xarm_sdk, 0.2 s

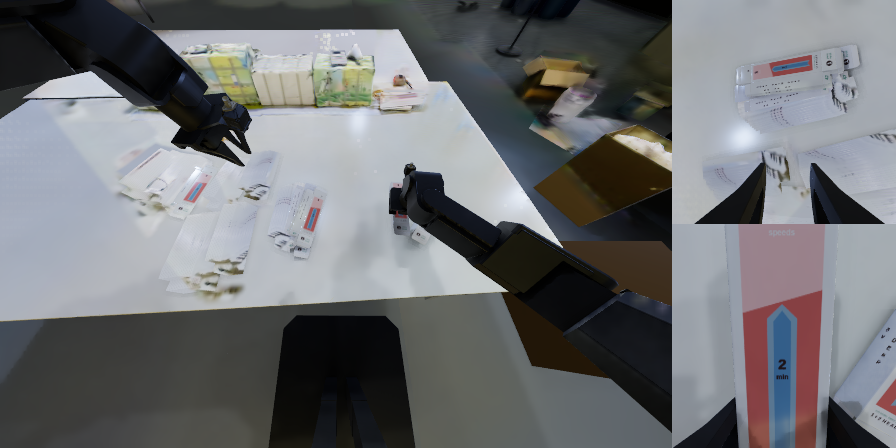R 548 -172 69, 24 -1 -97, -10 -100 -1, 48. L 523 215 300, 14 -32 -94, -91 33 -25, 28. Base. Camera 217 25 555, 50 0 -86, 0 -100 0
right.set_servo_cartesian([547.9, -171.7, 68.8, -179.3, -13.8, -5.8])
right.set_gripper_position(406)
left.set_servo_cartesian([523.3, 215.1, 300.3, -165.0, -13.9, -113.8])
left.set_gripper_position(239)
base.move(0.0, 0.0, 0.0)

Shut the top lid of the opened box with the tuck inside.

right.set_servo_cartesian([549.0, -172.3, 69.2, -179.4, -13.9, -5.8])
right.set_gripper_position(296)
left.set_gripper_position(247)
